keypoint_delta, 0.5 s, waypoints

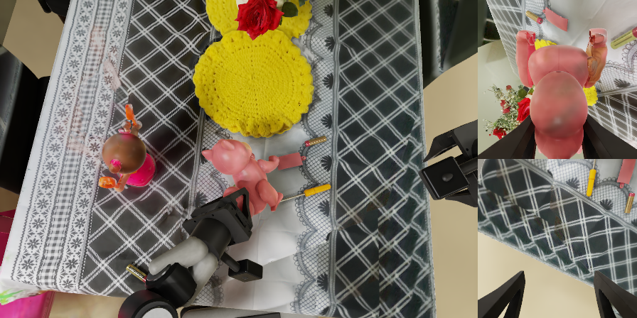R 342 543 138, -16 99 -7, -41 0 91, 61. L 30 649 123, 39 57 72, -71 69 -16, 36. Base. Camera 804, 5 96 28, 100 -5 0

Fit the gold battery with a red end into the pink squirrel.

R500500500502500496498500504 L486517500451467529411536513 B500500500
